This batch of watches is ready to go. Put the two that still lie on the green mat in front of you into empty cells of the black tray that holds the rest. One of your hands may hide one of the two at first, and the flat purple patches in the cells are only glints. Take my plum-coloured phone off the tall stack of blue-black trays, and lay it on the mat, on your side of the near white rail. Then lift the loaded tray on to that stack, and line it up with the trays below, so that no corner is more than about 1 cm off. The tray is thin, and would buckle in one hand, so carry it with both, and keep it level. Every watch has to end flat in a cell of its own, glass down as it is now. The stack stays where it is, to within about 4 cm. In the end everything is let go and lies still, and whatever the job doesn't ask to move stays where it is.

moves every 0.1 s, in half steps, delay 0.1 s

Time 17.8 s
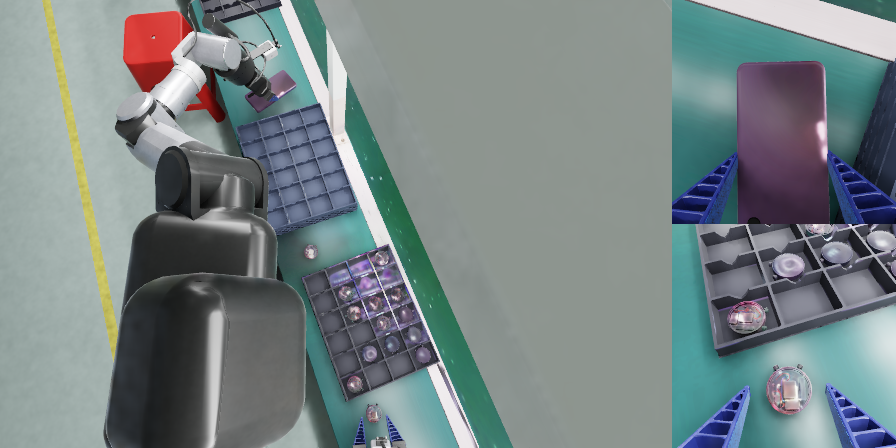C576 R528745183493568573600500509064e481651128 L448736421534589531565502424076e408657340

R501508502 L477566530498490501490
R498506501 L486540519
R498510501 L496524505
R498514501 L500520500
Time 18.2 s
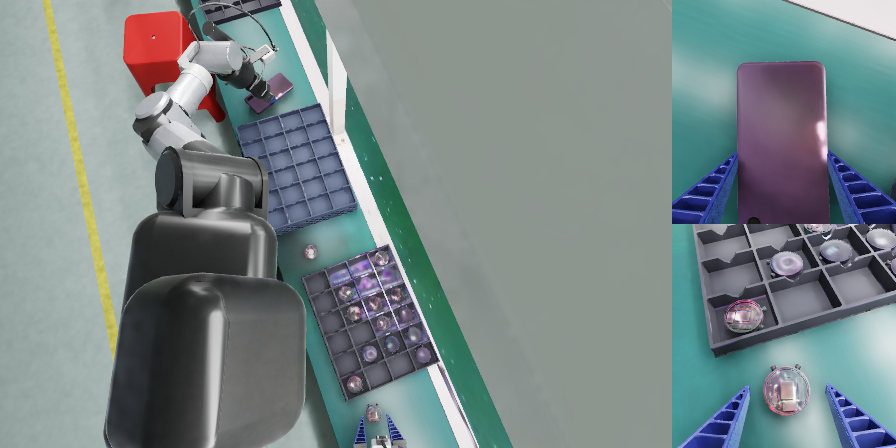C576 R528747183494568573600499509064e482653129 L444745426532589532568501427076e414661343

R498516501 L502520499
R498514501 L501516497
R498510501 L501512497
R498506501 L499510498
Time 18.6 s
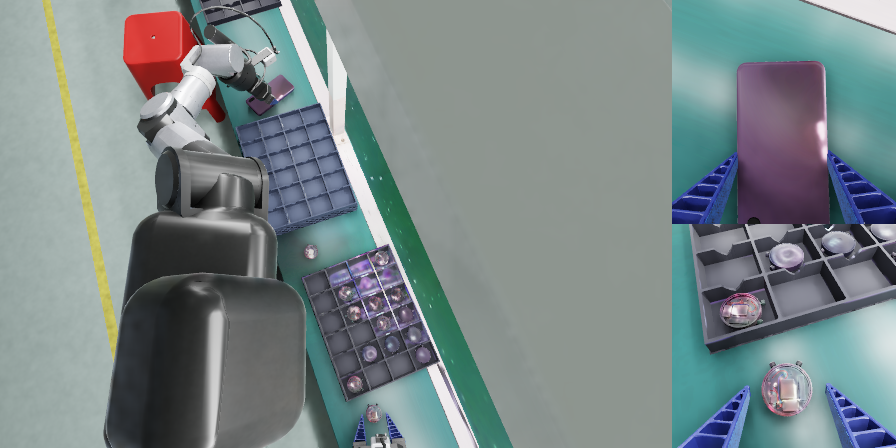C576 R528750183494568573600499509064e482655130 L445748426532589532568501427076e415662344

R498502501500500500466 L499506498500500500517
R498500501500500500466 L499504498500500500517
R498500501500500500478 L499504498500500500513
R500502500500500500490 L498504497
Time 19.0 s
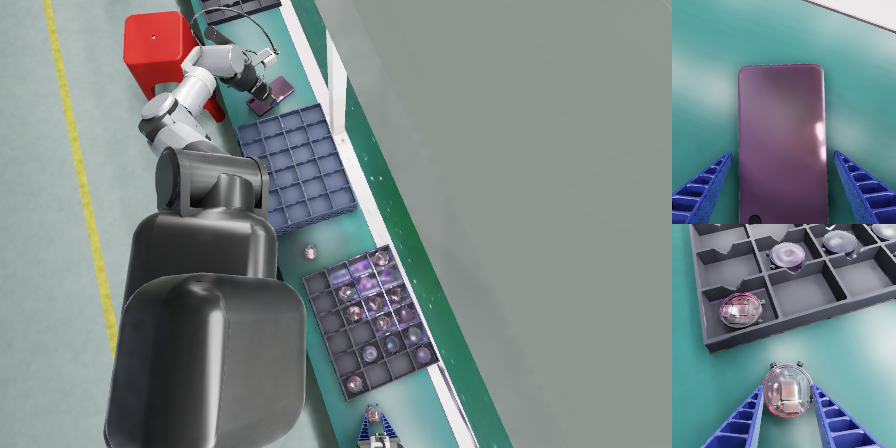C576 R528750183494568573600499509041e482655130 L445748426532589532568502427090e416662344

R500502500500500500490 L499504496
R500500500500500500490 L499504496
hold
R498482501 L499482498
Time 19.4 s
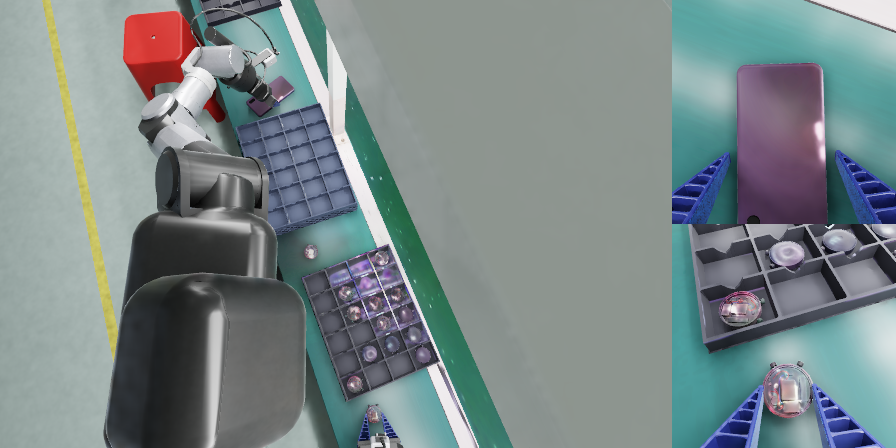C576 R528750183494568573600499509041e482655130 L445749426532589532568501427092e415662344

R498462501 L500462500
R502466499 L500450493499504503500
R503478501 L504446485498504504500
R498486508 L508442473495506506500
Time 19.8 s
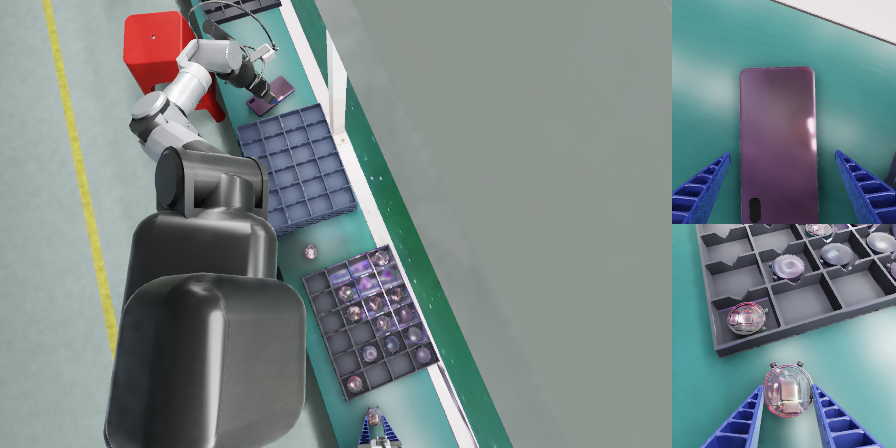C576 R528745183493568573600499510041e481651128 L445742424532590531568501427092e412659343

R496488512500498500490 L511440463494508509500
R493490514 L512438461495510511500
R493494512500496500490 L517458447493510512494
R493496514500494500490 L521478438493510512494
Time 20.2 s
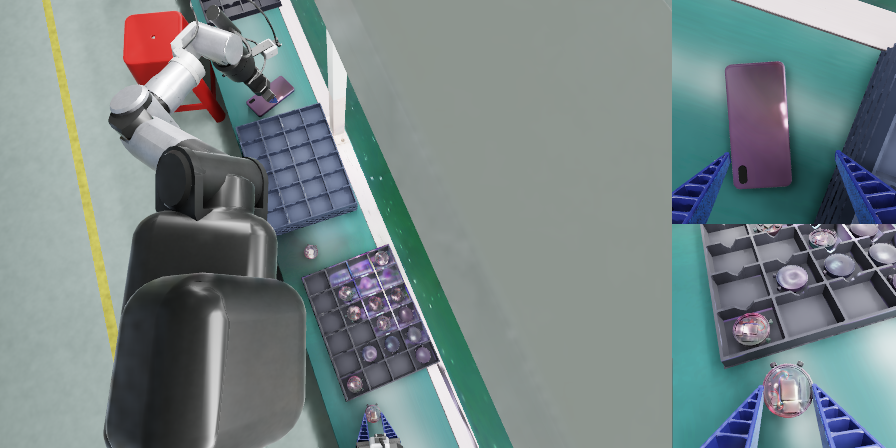C576 R527743185492568573599500511041e481649127 L447731416528593525565501424091e406652341

R492496517 L523490431492510513500
R496496512 L511496456494506509500
R497496509502498499490 L514496457496508508494
R493498512500496500490 L517498440493508512494
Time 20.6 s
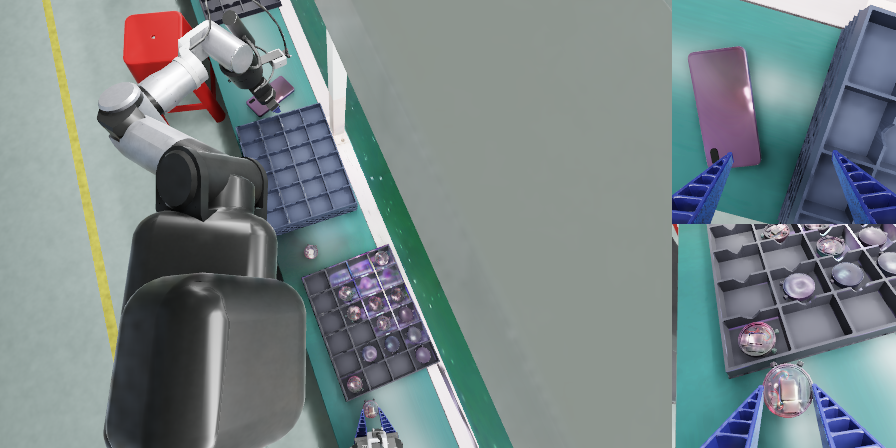C576 R525742188490568573599500513041e481649127 L451729405522596519561502420085e403648339

R491498516 L524498428492510513500
R497496509 L513498455496508508500
R497496509499496498490 L514498457496508508494
R495498513 L516498441493508512494
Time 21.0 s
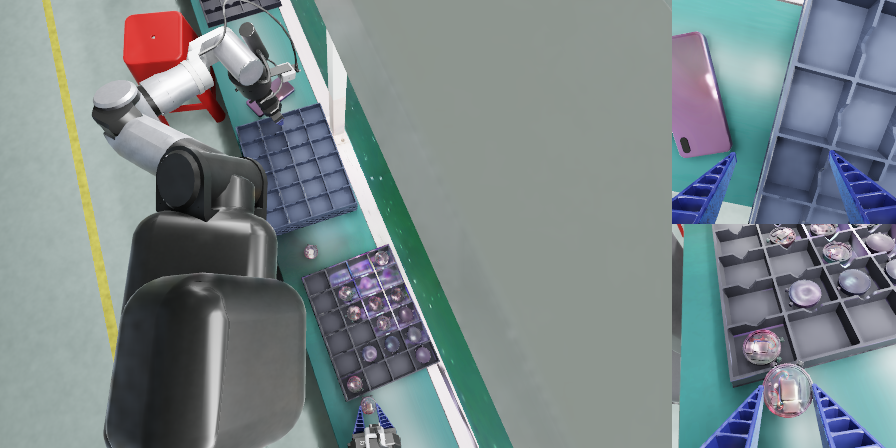C576 R523742190488568572599500516041e481649127 L454728393515598514557503418079e402646339

R492496517502496499490 L524498428492510513500
R497498509 L514498457496506508500
R497498509500496500490 L514498457496508508495e505484511
R493498514 L516498441493508512495e508484516
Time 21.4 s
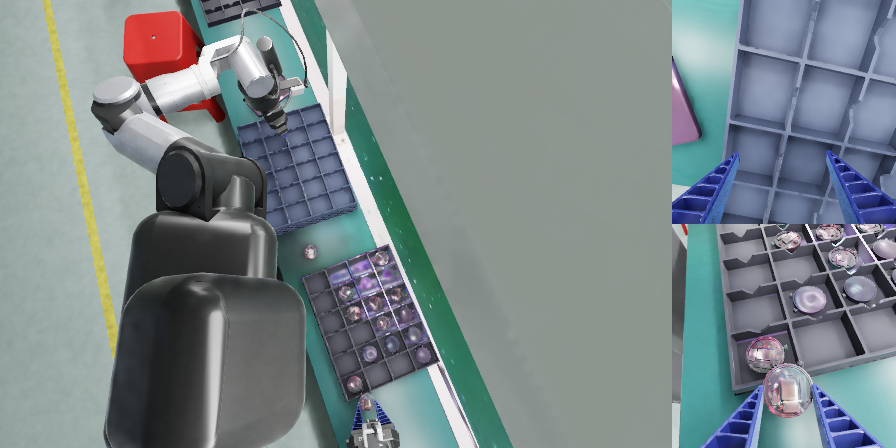C576 R522742192487568572598499518041e481649127 L458728382509599509553503415074e403645340

R491496518500496500490 L521498428492510513500
R495498511 L514500457496506508500
R498498511500496500490 L517500457496506505500
R495498513 L518500442494506509500
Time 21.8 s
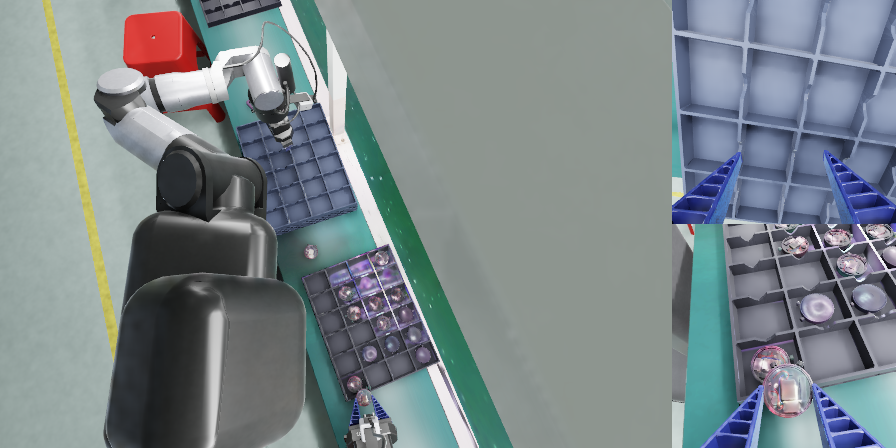C576 R521742195485568572598500520041e482649127 L461728372504600505549502413072e404643343

R492496520502496499490 L525498427492510510500
R495498511 L517498457497506507500
R497500509500498500490 L516500455497506507494
R495500513500496500490 L518500442496506508494
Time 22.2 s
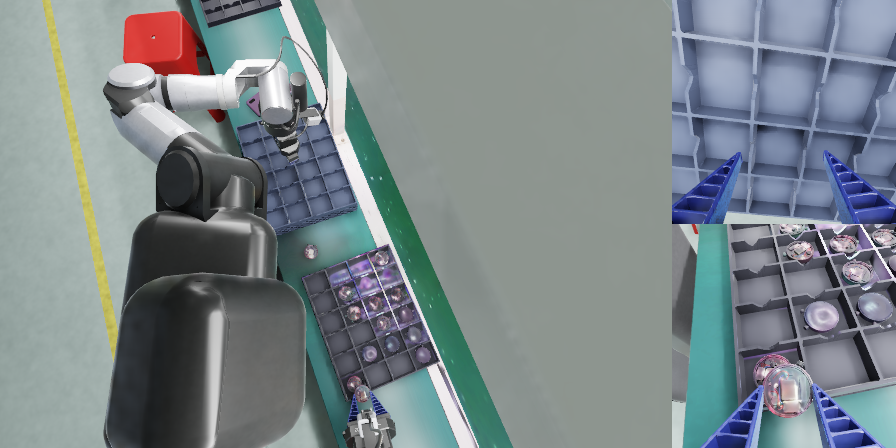C576 R519741197484568571597500522041e482649128 L464728360497600501546502411069e408644347

R494498519 L525498430494508509500
R496498512 L516498455496506505500
R495498513500496500490 L517500457498506504500
R493498514 L518502442497504507500e542496534
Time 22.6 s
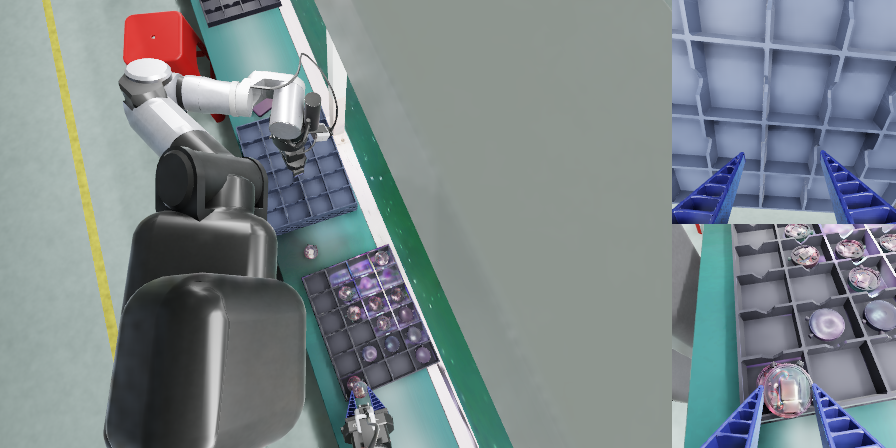C576 R518741200482568571597500525041e483649128 L468728349492600498544501410066e414646351

R494498519500496500490 L525500430496508508500e559492544
R495500511 L513498455497506507500
R496498512502496499490 L514500457496504505500
R495500513 L518500442496504508500
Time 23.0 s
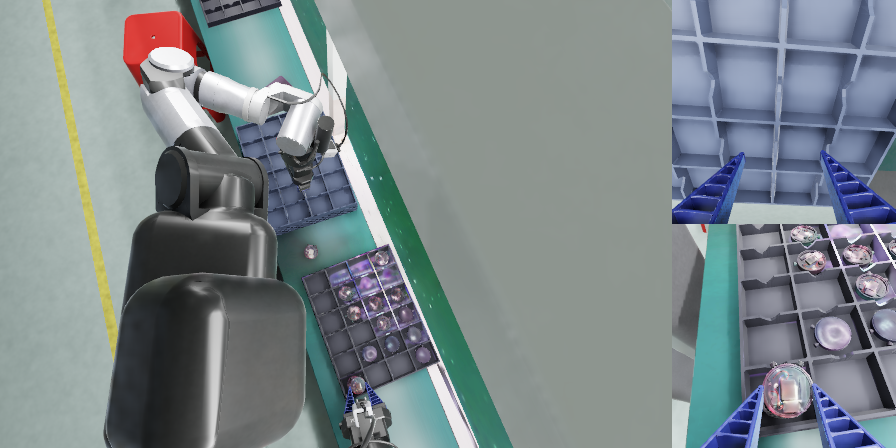C576 R516741202481568571596500527041e483650128 L472728338488599496542501409066e424645358

R494500519500496500490 L524500428496506508500e581502537
R496498512 L516500455498504504500e558486528
R497498514502496499490 L512500458498506504500
R495500513 L518500442497504507500
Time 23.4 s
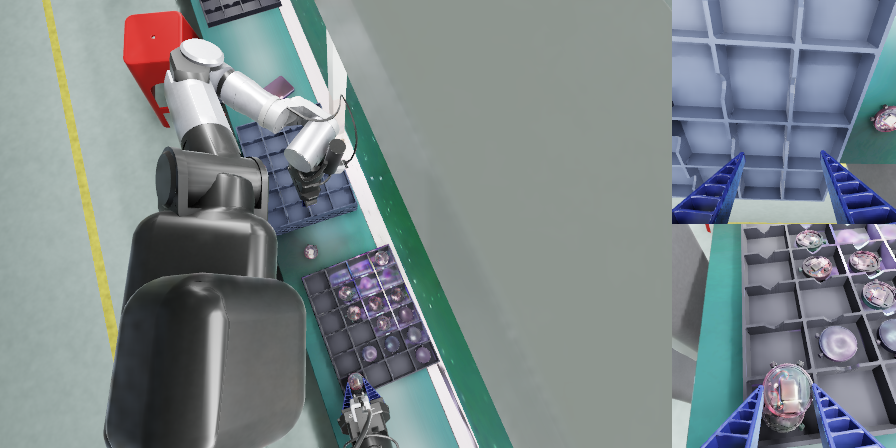C576 R515741205479568570596500529041e484650129 L475728328484598494540501408066e434647362

R492500517500496500490 L525500430496506508500
R496498512 L517500457498504504500e567500513
R497498514500496500490 L516500455498504504500e566498508
R493500514 L516500446500504507500
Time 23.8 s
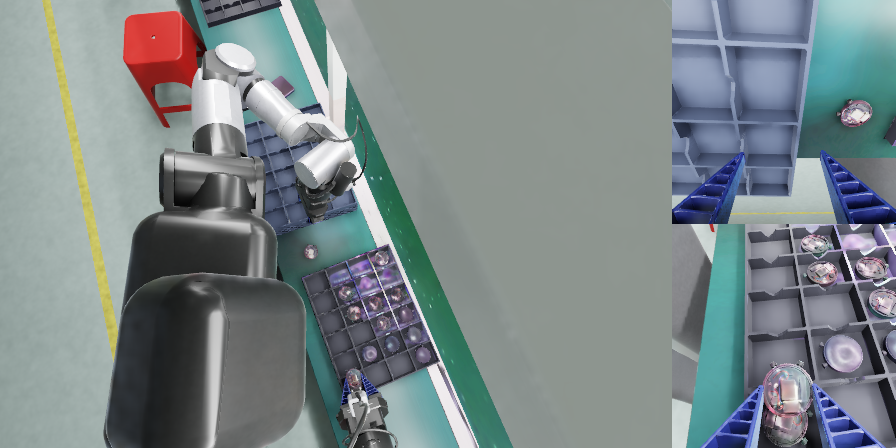C576 R514742207477568570595500531041e485651130 L479728317480598492538501408066e448651363

R491500518502496499490 L523502431497504507500
R496500512 L517502457498504504500e558514492
R496500512500496500490 L512510458e553506493
R494500516 L510520450501502502500
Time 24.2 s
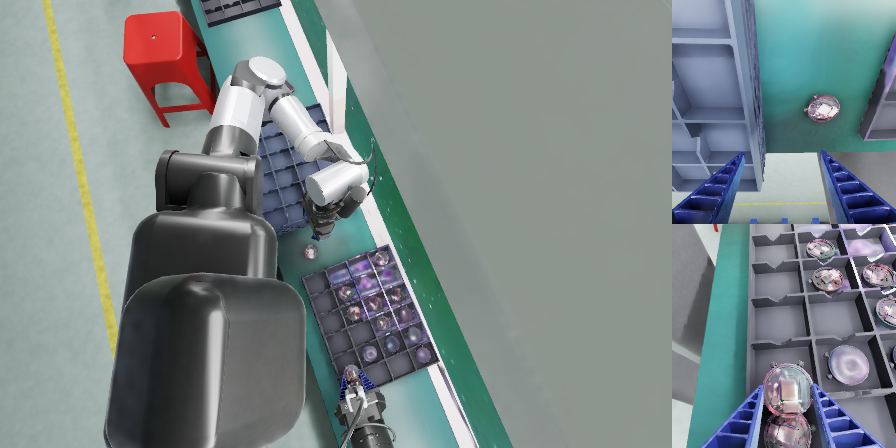C576 R512742210476568569594500533041e485652130 L483729306476597491536501407066e461658361

R492500517500496500490 L508524437
R495500511 L506516462
R497498509 L499520477501502497500e528496495
R497500509502498499490 L497528481e524490500
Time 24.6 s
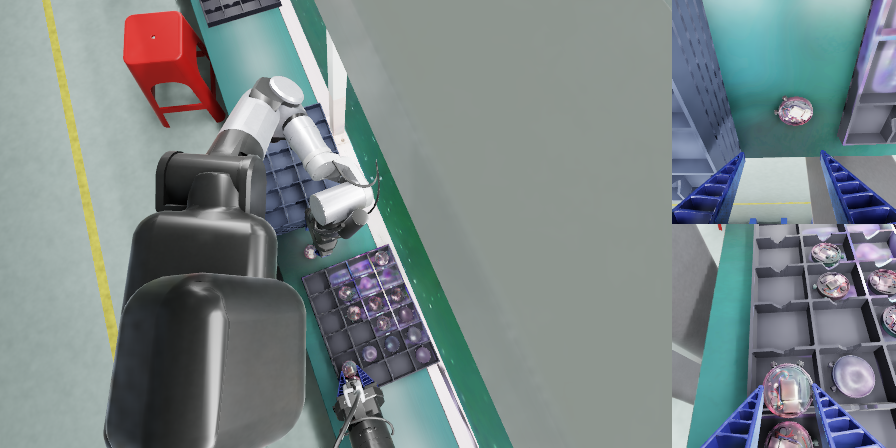C576 R511742212474568568594500535041e486652131 L484733296476597491536500407066e468665356

R497500509 L493526486502502496500
R498500508 L494522485
R499500506500498500490 L493518486501500497500
R499498506 L495514489e512500497
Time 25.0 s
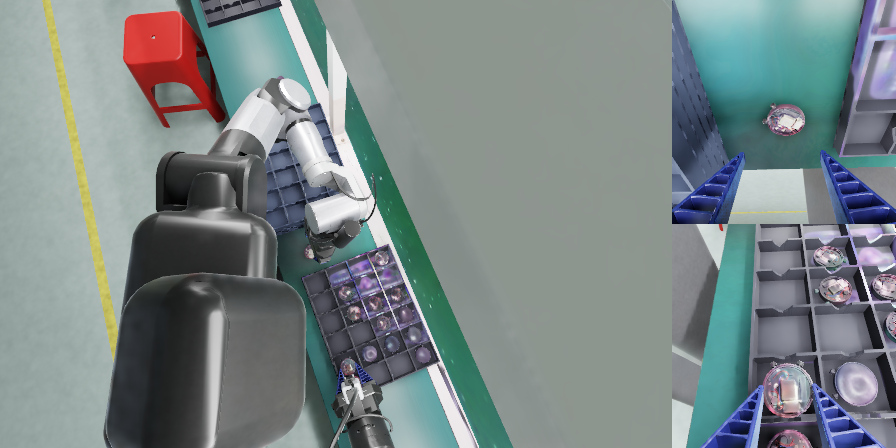C576 R510742214474568569593499536041e486653131 L484738293479597492535500406066e471665355

R501498504 L494510492e517494500
R499500503 L498510497502502499500
R498500504 L498510497
R498500504 L497510492502500499500
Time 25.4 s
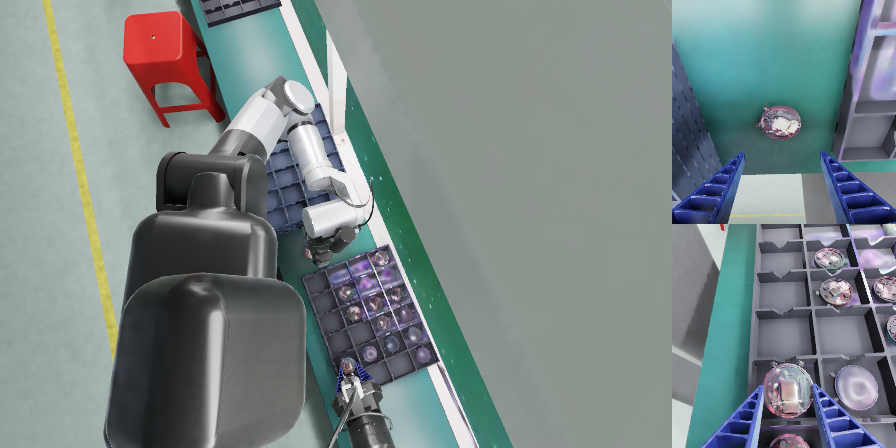C576 R510742214474568568593499537041e487653131 L483740291479598493535500406066e473665355

R501500504 L498510494
R501500504 L498506497e510496500
R501498502 Le509490503
hold
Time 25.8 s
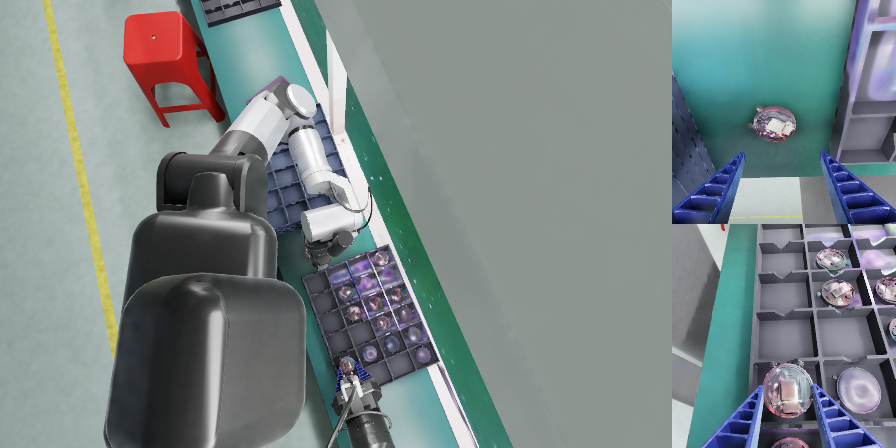C576 R509742215473568568593499537041e487653132 L482742290480598493534500406066e473666354

hold
hold
R503500501 L499502503502506499500
R503502501 L499504503502514499500
R500504500 L501506504500528500500
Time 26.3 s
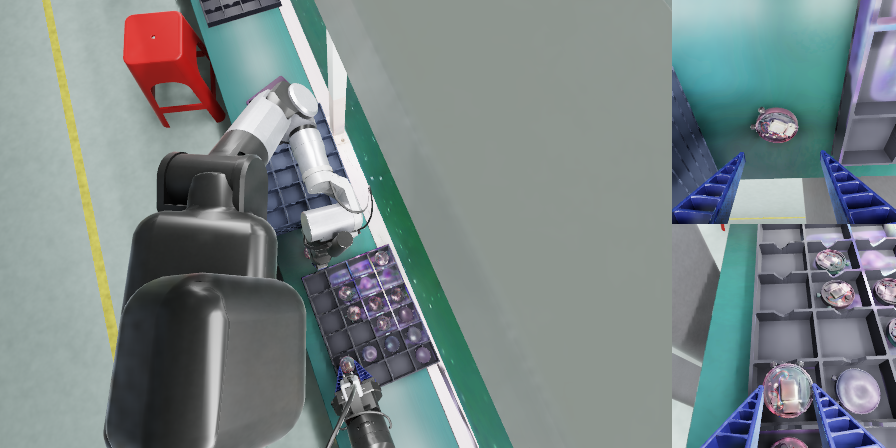C576 R510742215474568568593499537041e487653132 L482742290480598495530501405066e475666353

R498506501500498500490 L502508503500536500500
R498508501 L502508503500536500500
R498508501 L499508503500536500500e530494491
R499506498 L501508504500536500500e532492490
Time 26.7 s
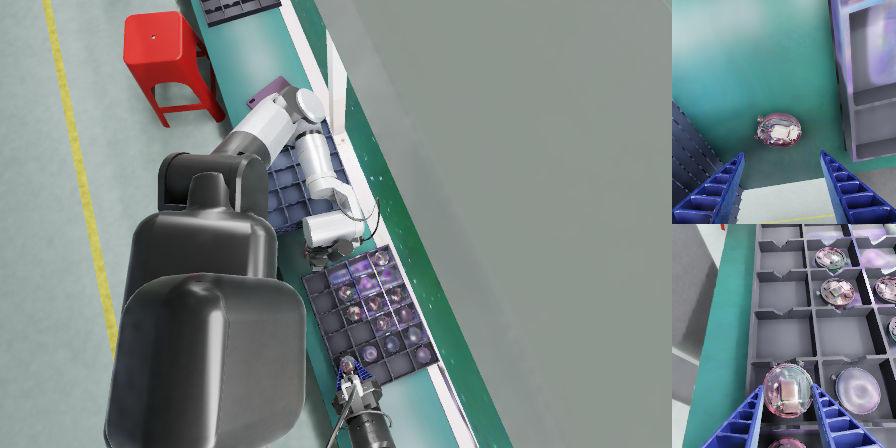C576 R510743215473568568593499537041e487654132 L482744291479598500504501400066e479666351

R497506499 L502508506500538500500
R497508499 L502510503500522500500
R497510499 L500510500
R497514499 L502512499
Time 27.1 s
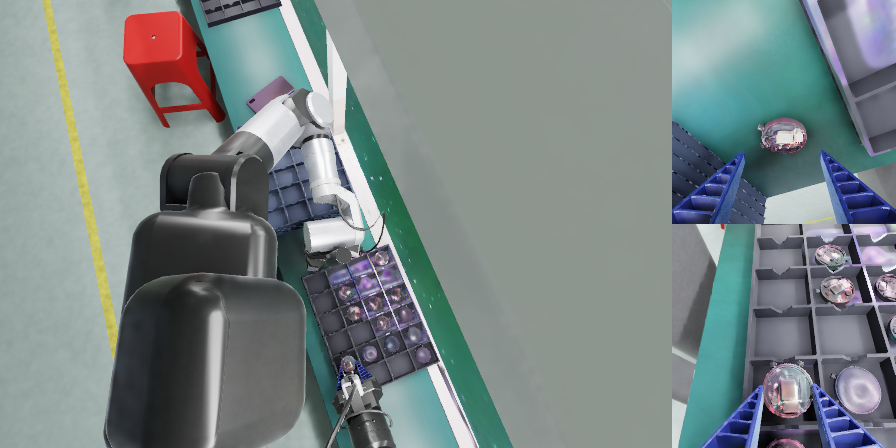C576 R510744215473568568593499537041e487655132 L483745292479598503488501401066e483666350

R496516501 L499516498e508498497
R494516499 L498516497e509496499
R494514499 L501514502
R496510501 L501510502
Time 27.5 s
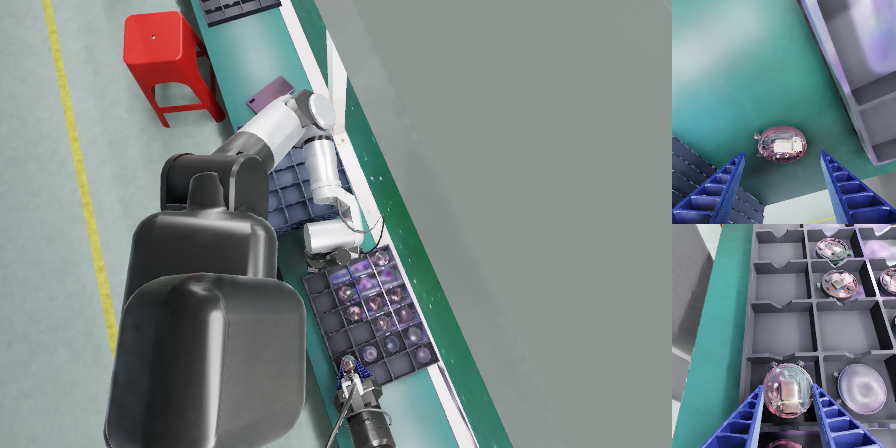C576 R510747215473568568593499537041e487656133 L483748292479598503488501401066e484666350

R497508499 L500506500
R497506499501500502514 L499504498500500500464
R497502499501500502505 L498502497500500500464
R497502499 L498500497500500500477
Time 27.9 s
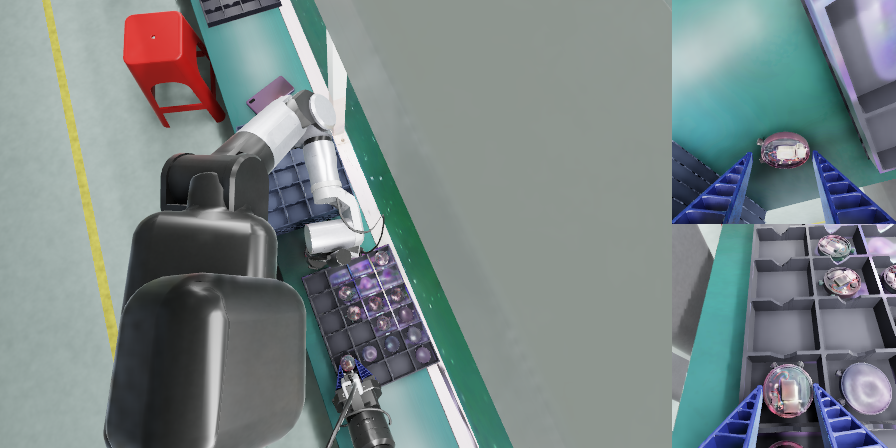C576 R510748215473568568593500538045e487657134 L483749292479598503488501401047e484666350

L499500498500500500490
L499500498500500500490
L499500498500500500490
hold
R500484500 L499482498
R500464500 L499462498
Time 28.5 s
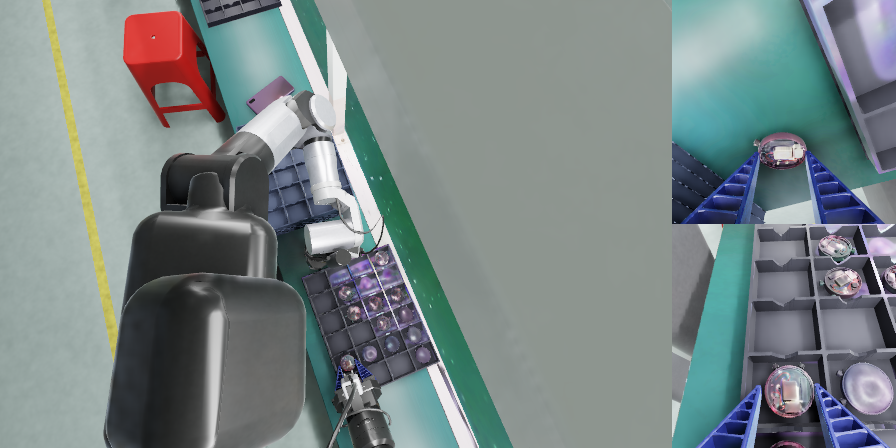C576 R510747215473568568593500537045e487656133 L482748292479598503488501401041e484666349

R507462500 L508460490499496498490
R513468501 L512468482499492498490
R531482496506498501492 L518480459499484498490e535504476
R550492492508498502492 L525488437499478498490e542514459
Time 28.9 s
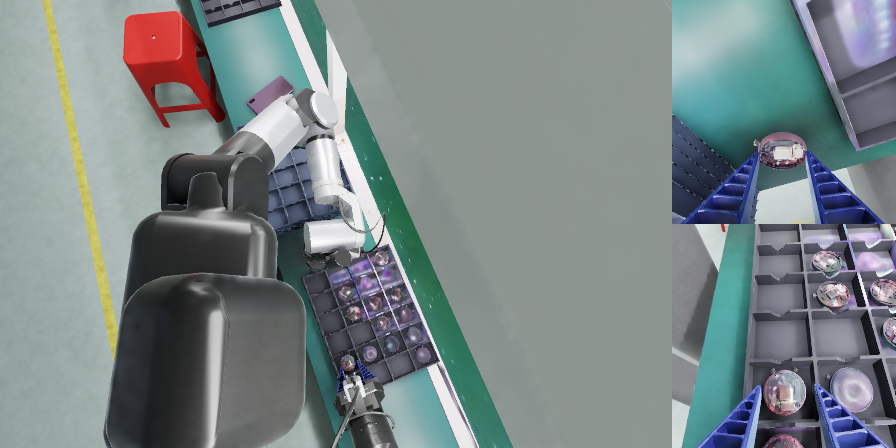C576 R512741215472567569593499538044e488654132 L483742289479598502493501400041e486665348

R546500493506502501495 L520494448500484500490
R544500494507502500493 L520496450502482499490
R549500493508500502493 L523496441502476499490
R546502493 L520498448499482498490e532504466
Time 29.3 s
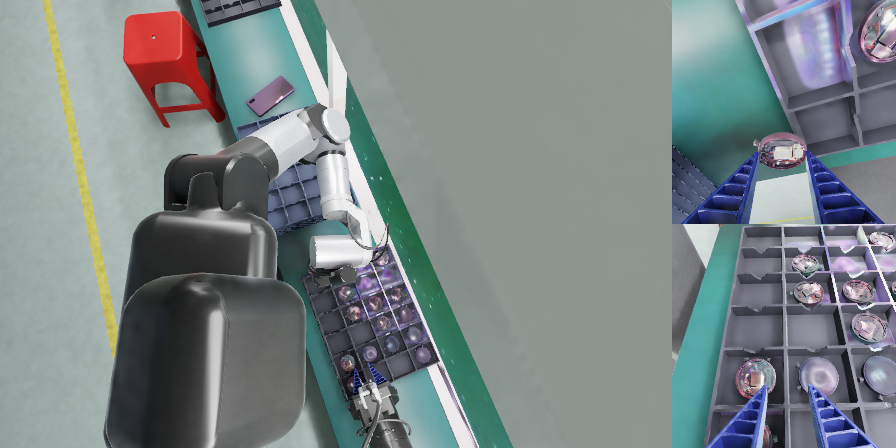C576 R522741213472562573593498538032e492657137 L487741275479598499511501401041e493669340

R546504493504500499493 L521500452500482500490e534498468
R544504494507500500494 L521502449502480499490
R544502494507502500500 L518502449500482500490
R525502498 L512502475500490500490
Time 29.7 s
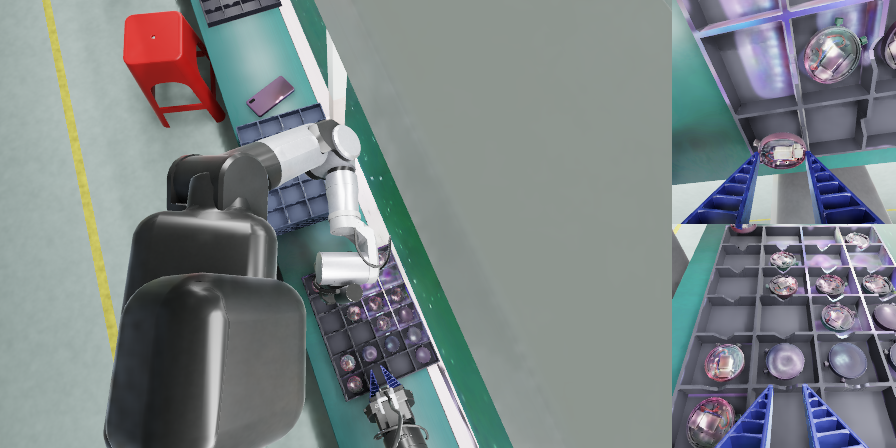C576 R530742212472560575593496538026e496661142 L490741266479598496522501403041e498671333

R521502498503500501500 L513502479500492500490e520490487
R521502498506498501500 L512502475502490499490e523488484
R522502497 L512502475501490497490
R518502498 L508502480499492498490
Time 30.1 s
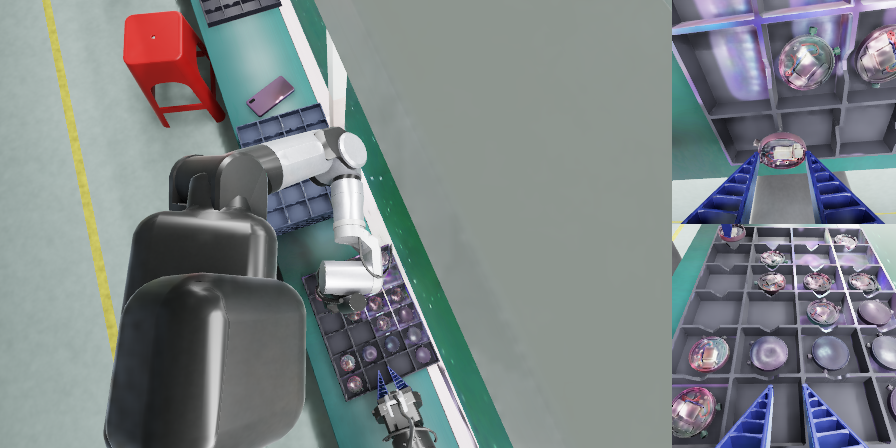C576 R534742212472557577592495538026e499663146 L492742261480598495529501404041e501671329

R513498498 L507502486
R510498500503500501500 L507502486500496500490
R510500500 L508500487500494500490e514490493
R510500500e515494512 L509500489e514488493
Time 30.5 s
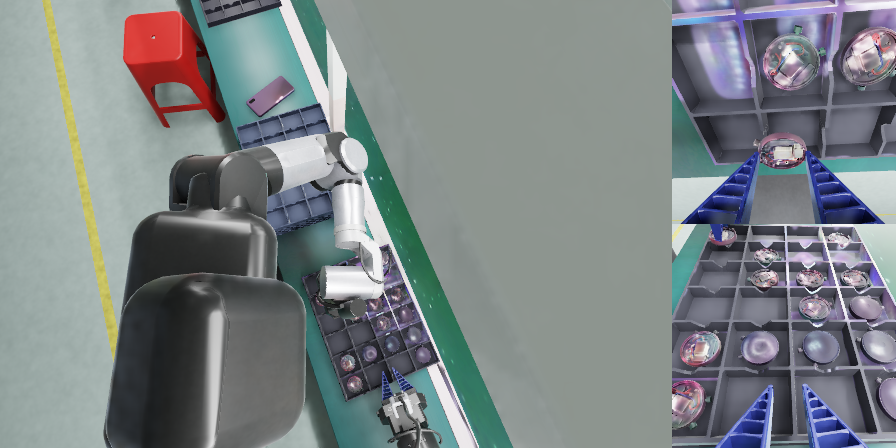C576 R537743211472557577593495537026e501663149 L493742257480598493533500406041e502672326

R510498500503500501500e517492510 L507502493502496499490
R507502496 L504502492
R502502496 L504500495
L504500499
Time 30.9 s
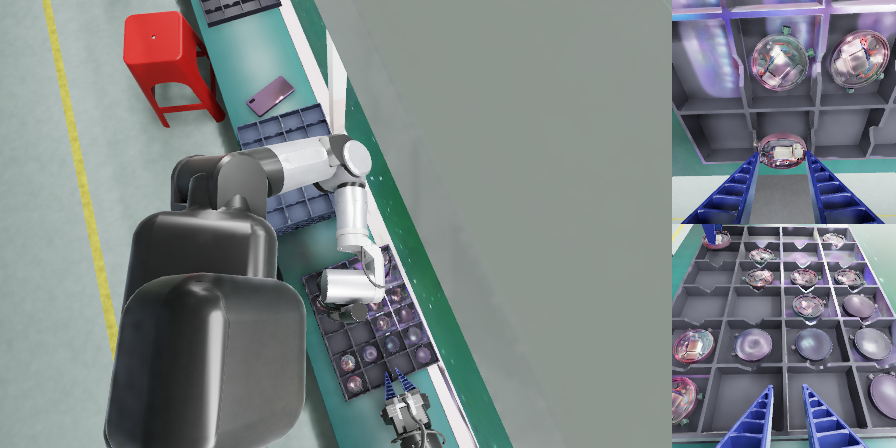C576 R539743211472556578593495537026e504663151 L493742255480598493535501407041e503671325

hold
hold
hold
hold
